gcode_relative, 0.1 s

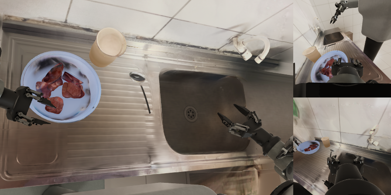R 299 -456 374, 75 31 -59, 38 -92 1, 89. L 291 118 257, -16 -81 -57, -95 29 -14, 47. Camera 139 213 1020, 25 -46 -85, -7 -89 46

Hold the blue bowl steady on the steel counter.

T2 G91 G1 X-0.2 Y-1.9 Z-3.7 A0.0 B0.0 C0.0 S34.3
